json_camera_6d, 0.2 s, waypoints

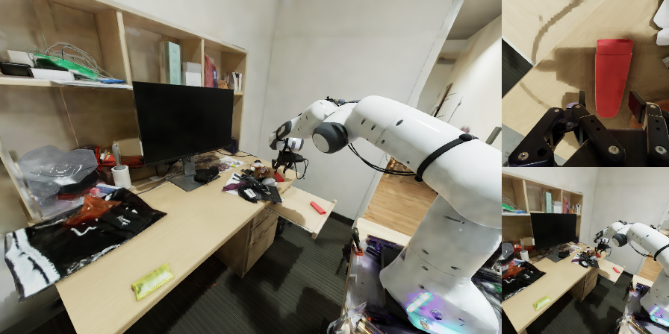R 191 35 1188, -13 81 57, -97 1 -23, 56. Camera 549, 11 -90 -42
{"arm": {"position": [0.191, 0.035, 1.188], "rotation": [0.189, 0.586, -0.788, -0.973, 0.006, -0.230], "gripper": 0.056}}

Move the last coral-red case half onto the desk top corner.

{"arm": {"position": [0.246, 0.029, 1.109], "rotation": [0.221, 0.587, -0.779, -0.965, 0.014, -0.263], "gripper": 0.056}}
